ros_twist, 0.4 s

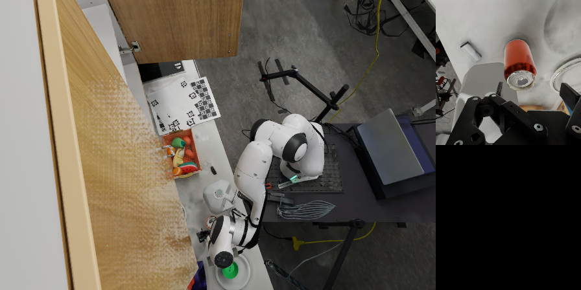R 459 338 154, 17 -36 -92, 95 32 5, 87. Camera 425 383 1474, 0 -33 -94, -100 -1 0

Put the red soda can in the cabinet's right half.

twist: {linear: {x: 0.001, y: -0.001, z: -0.001}, angular: {x: 0.01, y: 0.00, z: 0.01}}
gripper: {position: 0.088}
